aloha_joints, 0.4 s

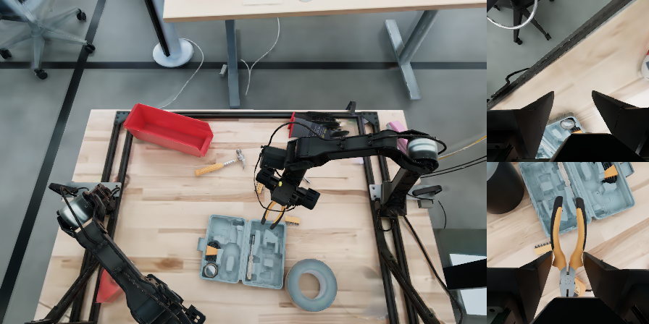R joints -9 100 68 -49 -21 -69, 0 -115 90, -32 21 -92, 49 87 3, 45. L joints -46 122 99 -67 0 77, -296 179 77, 0 0 -100, 55 83 0, 65. Camera -309 -19 1014, 43 2 -90, 1 -100 -2
[-0.800, 2.124, 1.722, -1.162, -0.006, 1.343, 0.81, -0.160, 1.739, 1.182, -0.856, -0.361, -1.200, 0.57]

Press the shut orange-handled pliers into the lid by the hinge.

[-0.800, 2.124, 1.722, -1.162, -0.006, 1.343, 0.81, -0.018, 2.057, 1.619, -0.996, -0.337, -1.231, 0.40]
